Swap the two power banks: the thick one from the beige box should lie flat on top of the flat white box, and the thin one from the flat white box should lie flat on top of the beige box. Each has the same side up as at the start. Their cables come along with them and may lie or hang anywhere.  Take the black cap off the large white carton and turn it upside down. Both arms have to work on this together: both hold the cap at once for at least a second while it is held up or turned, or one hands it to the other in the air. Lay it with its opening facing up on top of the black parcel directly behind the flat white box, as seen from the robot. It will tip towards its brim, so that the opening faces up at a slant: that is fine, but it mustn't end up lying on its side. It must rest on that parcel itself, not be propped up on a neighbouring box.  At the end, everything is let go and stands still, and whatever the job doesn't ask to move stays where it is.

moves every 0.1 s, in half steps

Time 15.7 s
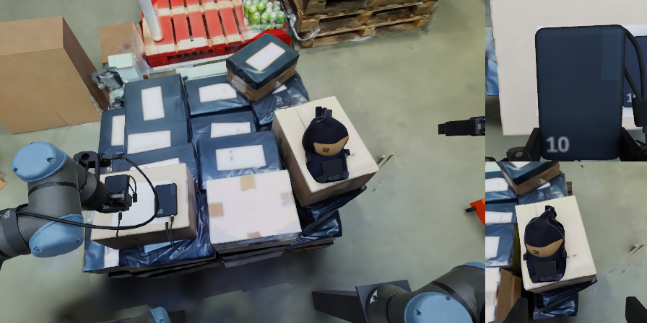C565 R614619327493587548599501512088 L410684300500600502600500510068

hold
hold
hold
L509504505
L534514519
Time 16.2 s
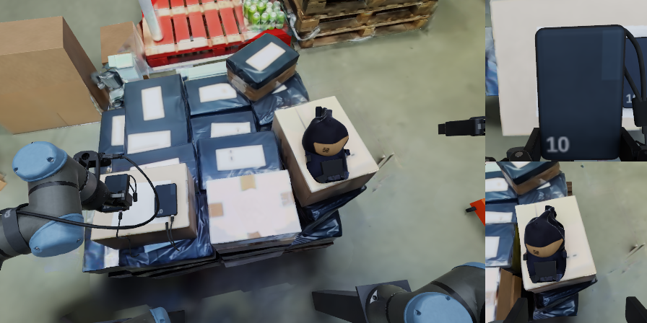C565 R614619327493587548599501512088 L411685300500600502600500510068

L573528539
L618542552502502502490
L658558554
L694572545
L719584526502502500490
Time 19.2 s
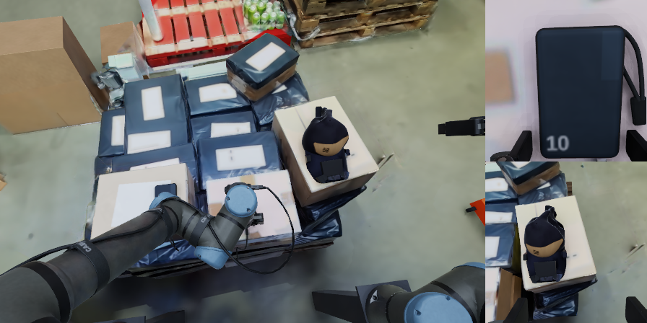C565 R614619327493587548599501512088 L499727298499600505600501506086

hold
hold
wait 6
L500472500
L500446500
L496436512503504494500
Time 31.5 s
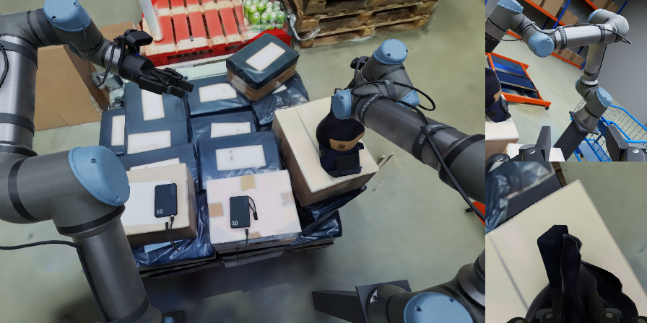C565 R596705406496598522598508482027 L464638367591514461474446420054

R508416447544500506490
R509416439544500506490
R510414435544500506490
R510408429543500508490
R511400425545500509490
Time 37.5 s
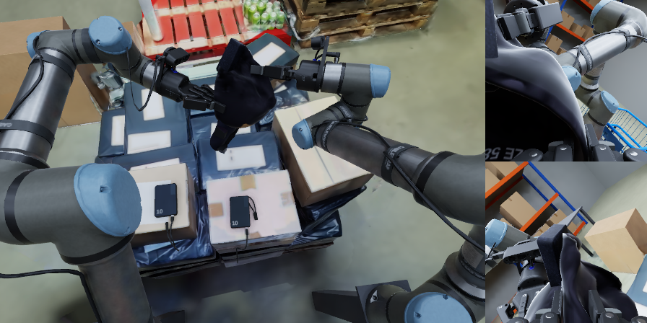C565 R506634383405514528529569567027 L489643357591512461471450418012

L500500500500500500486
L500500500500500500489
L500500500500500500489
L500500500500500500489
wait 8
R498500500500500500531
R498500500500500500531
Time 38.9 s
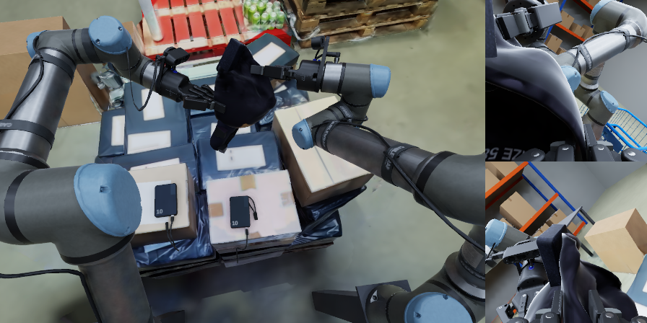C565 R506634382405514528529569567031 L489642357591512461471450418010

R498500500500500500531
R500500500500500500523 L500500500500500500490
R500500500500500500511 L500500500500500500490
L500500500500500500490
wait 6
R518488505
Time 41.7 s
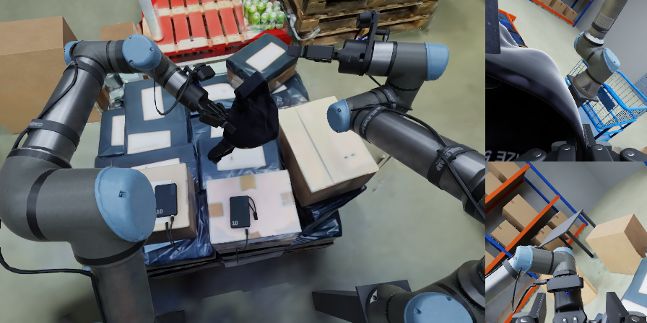C565 R528617381405514528529569566058 L495665351576534444473439426009

L528636490500518553490
L526638500504512555490
L525634510508506556490
L526628518512502554490
L525616522515496551490
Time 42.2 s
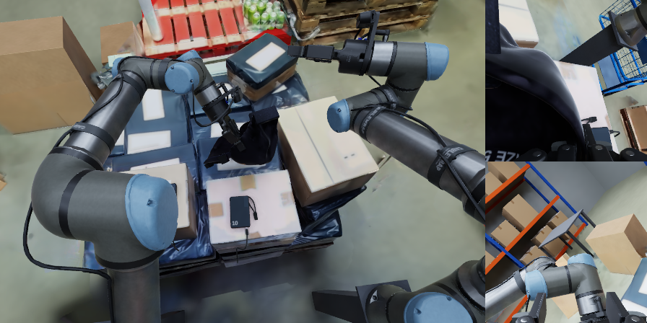C565 R528617381405514528529569566058 L501691352553562442492436424009

L524604528515492547490
L522588528517490539490
L520570527515490533490
L515552520513492522490
L508534513506494513490
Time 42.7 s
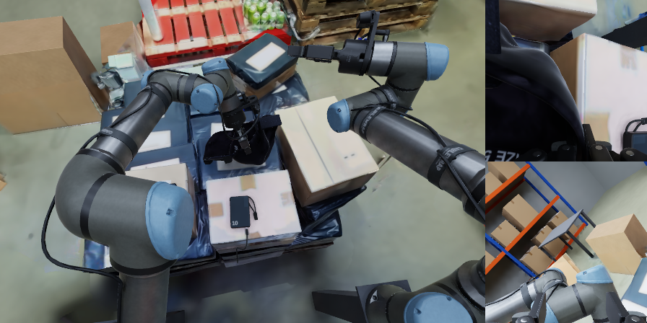C565 R528617381405514528529569566058 L506710359534583455516448416009

L503518505501498506490
L502508498
L502504498
L500506498
L500506498
L500506498
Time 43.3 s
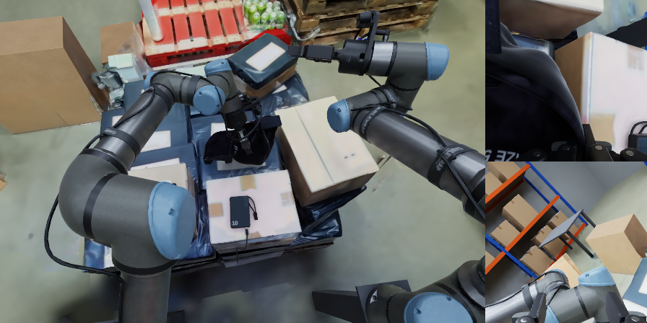C565 R528617381405514528529569566058 L506711359533583456518448416009

L500504498
hold
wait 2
L500512500
L500524500
L500534500
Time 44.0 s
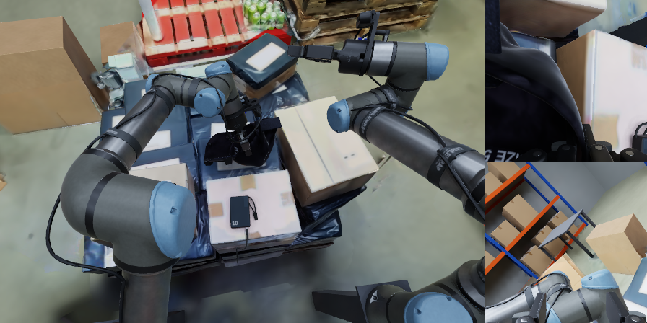C565 R528617381405514528529569567058 L506714359533583455518448416009

L500526500
L500522500
L500520500
L500518500
L500514500
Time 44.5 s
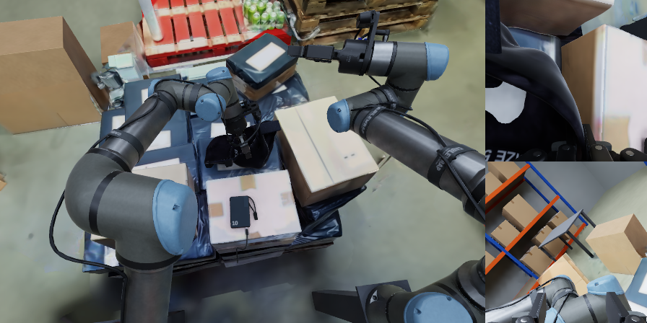C565 R528617381405514528529569566058 L506719359533583455518448416009

L500508500500500500530
L500506500500500500530
L500504500500500500530
L500502500500500500520
L500500500500500500507
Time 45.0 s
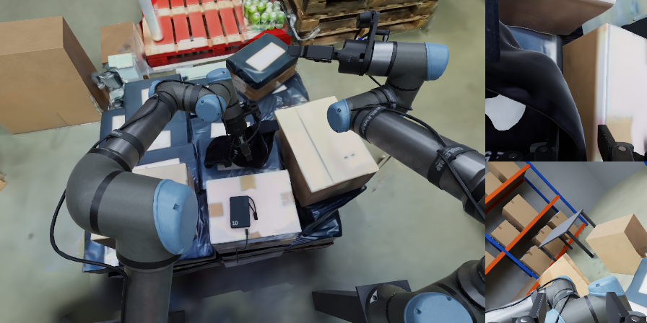C565 R528617381405514528529569567058 L506720359533583455518448416039

hold
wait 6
L493482509
L485466518
L475436535
L467418546
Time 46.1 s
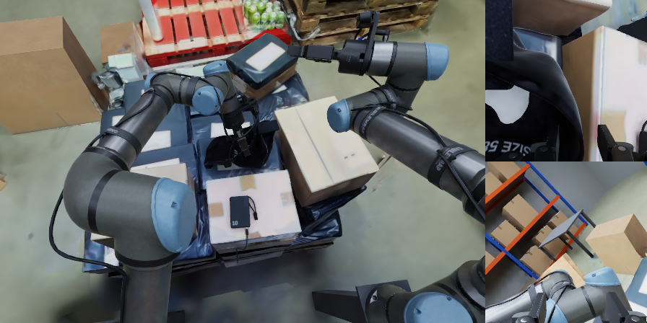C565 R528617381405514528529569567058 L503713363533583455518448417039

L462402555
L458400554
L473436534
L487472516
hold
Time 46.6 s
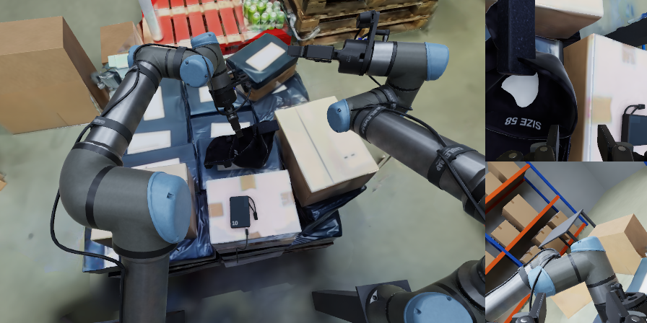C565 R528617381405514528529569566058 L497698371533583455518448416039

hold
hold
hold
hold
hold
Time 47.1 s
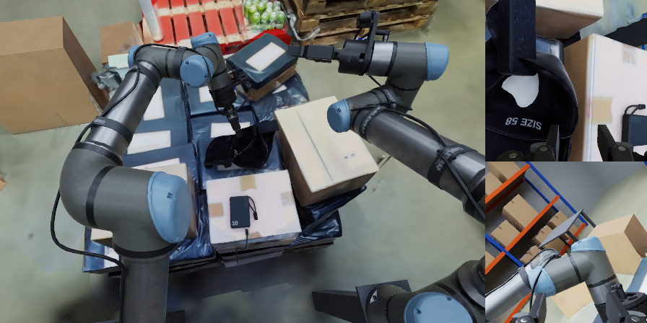C565 R528617381405514528529569566058 L497698371533583455518448416039

hold
hold
hold
hold
hold
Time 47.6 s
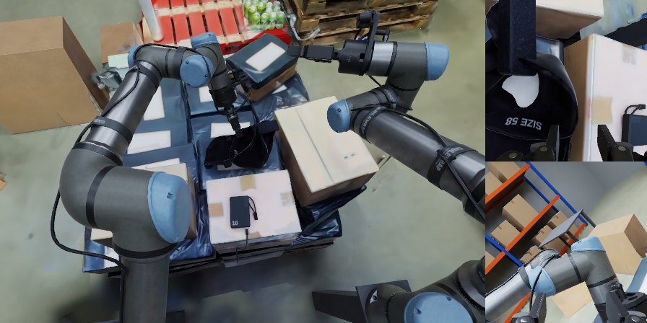C565 R528617381405514528529569566058 L497698371533583455518448416039

hold
hold
hold
hold
hold
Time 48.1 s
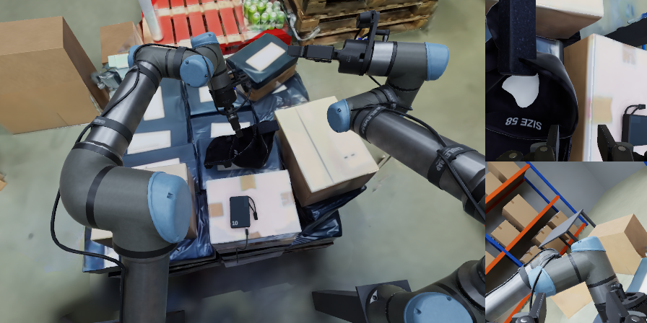C565 R528617381405514528529569566058 L497698371533583455518448416039

done
